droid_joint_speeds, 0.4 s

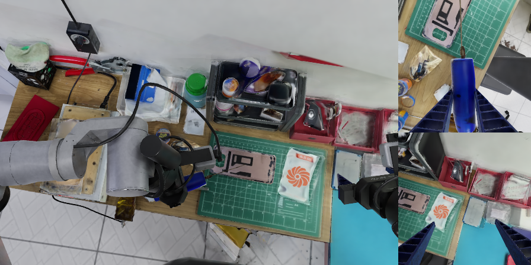R joints 2 -59 -19 -139 -62 84 -73, 342 -318 186, 55 15 -82, 27 -96 0, 103. L joints -59 55 -56 -124 72 78 77, 280 62 110, 1 -31 -95, -92 -38 11, 35. Camera 168 9 961, 27 3 -96, 13 -99 0

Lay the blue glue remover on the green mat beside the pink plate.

[0.00, 0.00, 0.00, 0.00, 0.00, 0.00, 0.00, 0.00, -0.25, -0.51, -0.23, 0.22, -0.15, 0.12, 0.14, 1.00]
